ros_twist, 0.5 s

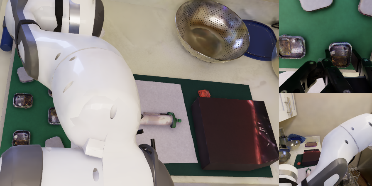R 717 -92 62, 1 2 -100, 100 -5 1, 39. Camera 145 -9 859, 49 -30 -82, -16 -96 25

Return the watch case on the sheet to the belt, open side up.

twist: {linear: {x: 0.001, y: 0.001, z: 0.000}, angular: {x: 0.00, y: 0.00, z: -0.01}}
gripper: {position: 0.000}
